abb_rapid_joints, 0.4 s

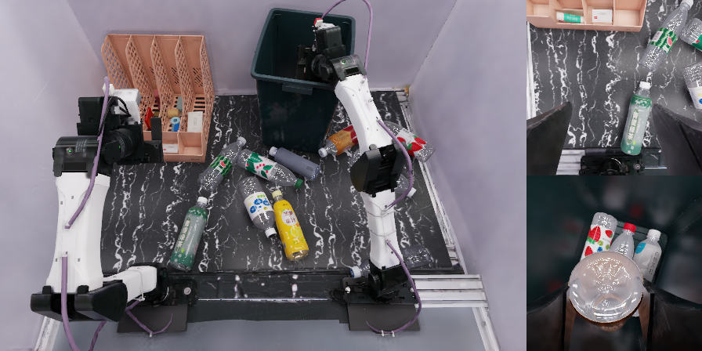R joints 17 136 149 -49 2 14, 588 -122 255, 79 19 -59, 13 -98 -15, 57. L joints 0 68 89 -68 0 0, 266 307 315, 70 1 -71, 1 -100 0, 88. Camera -178 13 947, 51 0 -86, 0 -100 0
T_ROB_R: MoveAbsJ [17.1,136.3,149.2,-49.5,2.0,13.9], vmax, fine, tool0;
T_ROB_R: g_MoveTo 56.7;
T_ROB_L: MoveAbsJ [-0.1,67.9,89.0,-67.6,0.1,0.3], vmax, fine, tool0;
T_ROB_L: g_MoveTo 88.4;

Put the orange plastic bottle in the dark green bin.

T_ROB_R: MoveAbsJ [16.7,135.7,149.2,-48.0,0.8,13.1], vmax, fine, tool0;
T_ROB_R: g_MoveTo 83.8;
T_ROB_L: g_MoveTo 88.6;
